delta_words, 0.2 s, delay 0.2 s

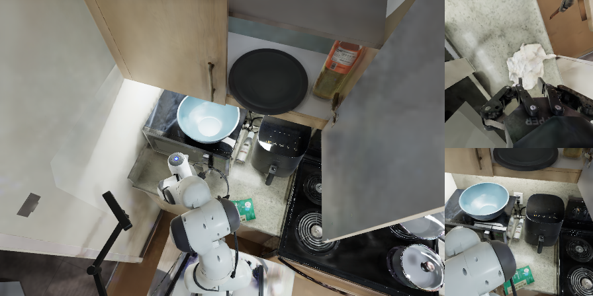R -205 1404 445, -2 100 1, -71 0 -70, 40. Camera 1474, 0 91 42, 100 0 0

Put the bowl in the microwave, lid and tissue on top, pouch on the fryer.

R left 5 down 7 away 5 ccw 1 close 1
